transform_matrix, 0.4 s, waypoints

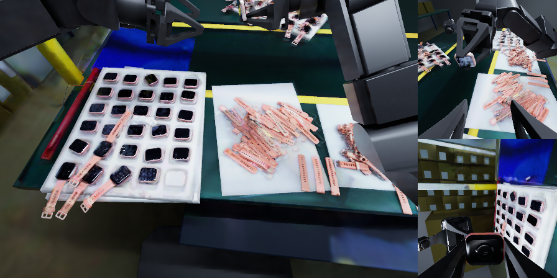R 664 -50 264, 18 93 -31, 2 -32 -95, 43. L 601 50 269, 15 -95 -29, -99 -15 -3, 53. Base. Camera 219 26 464, 51 0 -86, 0 -100 0
right matrix: 0.983 0.024 0.180 0.664 -0.163 -0.320 0.933 -0.050 0.080 -0.947 -0.311 0.264; gripper: 0.043
left matrix: 0.009 -0.989 0.151 0.601 -0.287 -0.147 -0.947 0.050 0.958 -0.035 -0.285 0.269; gripper: 0.053
base: 0.000 0.000 0.000

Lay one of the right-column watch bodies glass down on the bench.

right matrix: 0.968 0.031 0.250 0.716 -0.162 -0.685 0.710 -0.098 0.193 -0.728 -0.658 0.194; gripper: 0.032
left matrix: -0.002 -0.996 0.089 0.535 -0.623 -0.069 -0.779 0.072 0.782 -0.057 -0.620 0.224; gripper: 0.054
